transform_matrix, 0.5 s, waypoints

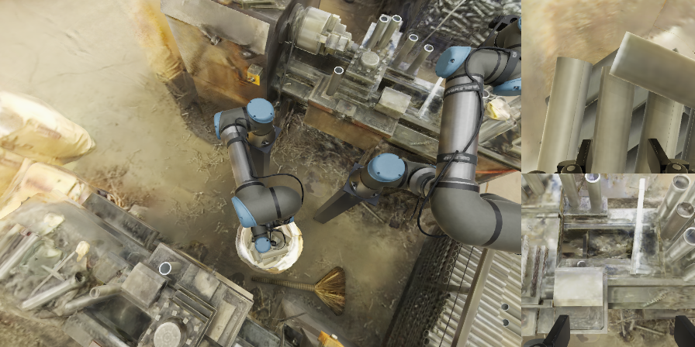R 370 -339 1333, 46 -1 -89, -1 -100 1, 88. L -423 29 511, 17 3 -98, 31 -95 3, 50. Camera -538 -6 2007, 30 16 -94, 47 -88 0
right matrix: 0.885 -0.013 0.465 0.370 -0.009 -1.000 -0.010 -0.339 0.465 0.005 -0.885 1.333; gripper: 0.088
left matrix: 0.937 0.305 0.171 -0.423 0.305 -0.952 0.027 0.029 0.171 0.027 -0.985 0.511; gripper: 0.050

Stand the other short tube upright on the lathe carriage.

left matrix: 0.966 0.175 0.191 -0.423 0.172 -0.984 0.034 0.033 0.194 0.000 -0.981 0.511
